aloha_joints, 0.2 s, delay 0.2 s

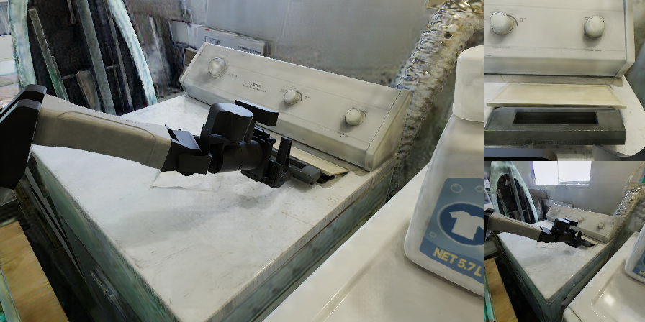R joints -21 130 102 7 -20 -9, 613 -180 26, 94 1 -34, 2 -100 2, 73. Camera 162 -587 437, 56 64 -53, 74 -67 -3
[-0.368, 2.268, 1.780, 0.114, -0.354, -0.160, 0.99]

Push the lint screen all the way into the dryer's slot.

[-0.345, 2.416, 1.865, 0.231, -0.356, -0.113, 0.99]
